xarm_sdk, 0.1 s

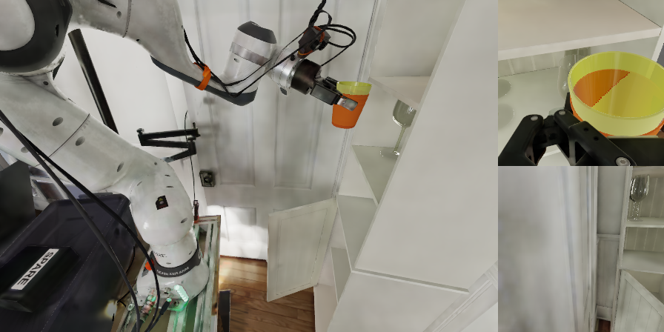R 480 112 223, 76 -54 -37, -57 -82 2, 73. Camera 187 -360 355, 5 85 -53, 100 -8 -4
arm.set_servo_cartesian([479.9, 111.9, 222.9, 176.8, -68.1, -31.7])
arm.set_gripper_position(706)

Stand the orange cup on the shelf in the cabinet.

arm.set_servo_cartesian([475.1, 100.6, 177.3, 180.1, -70.1, -32.9])
arm.set_gripper_position(324)
